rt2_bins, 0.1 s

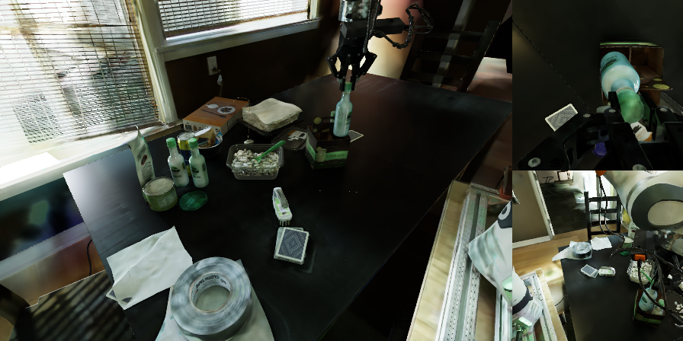R 453 -255 271, -4 0 -100, 74 67 -3, 26. Camera 186 498 531, 52 -62 -59, -78 -62 -4

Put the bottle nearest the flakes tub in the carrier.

0 128 128 126 128 128 128 255
